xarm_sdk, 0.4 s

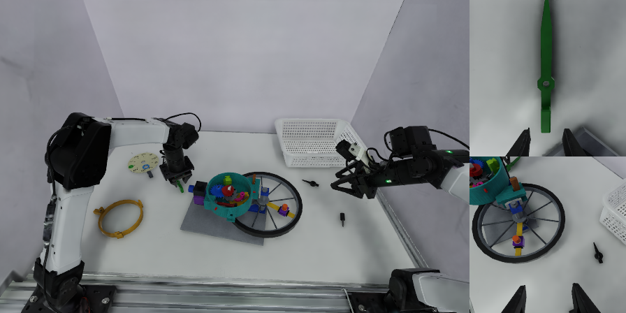R 256 -281 211, 42 61 -67, 83 -57 0, 44. L 376 205 50, 9 3 -100, 53 -84 2, 25. Camera -174 11 666, 75 0 -66, 2 -100 2
right.set_servo_cartesian([255.6, -281.1, 210.8, 179.7, -48.3, 55.8])
right.set_gripper_position(388)
left.set_servo_cartesian([375.8, 205.2, 49.7, 178.9, -5.4, 32.4])
left.set_gripper_position(219)

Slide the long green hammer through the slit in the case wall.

right.set_servo_cartesian([255.5, -281.1, 210.8, 179.6, -48.3, 55.8])
right.set_gripper_position(381)
left.set_servo_cartesian([374.5, 206.7, 32.9, 179.0, -5.1, 32.4])
left.set_gripper_position(215)
